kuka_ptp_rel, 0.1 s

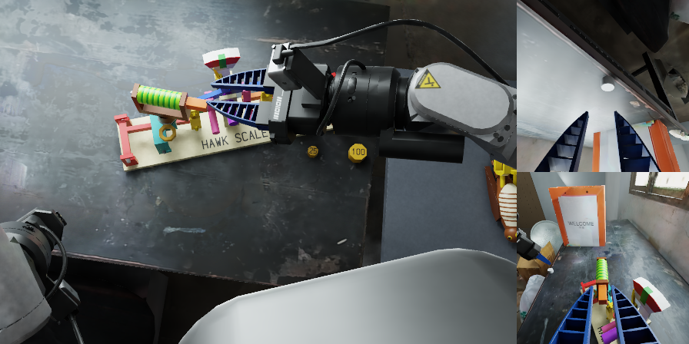R joints -36 -55 47 -97 45 -22 6, 439 -12 202, 39 89 -25, 91 -40 -1, 23. L joints -34 75 -60 -128 -152 -75 -8, 344 314 73, 41 21 -89, -45 89 1, 33. Camera 126 7 869, 28 -7 -96, -23 -97 0

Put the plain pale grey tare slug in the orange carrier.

R: GRIP(22.9)
L: PTP_REL {A1 2.15, A2 0.64, A3 0.67, A4 -1.88, A5 -2.36, A6 -0.10, A7 -0.37}
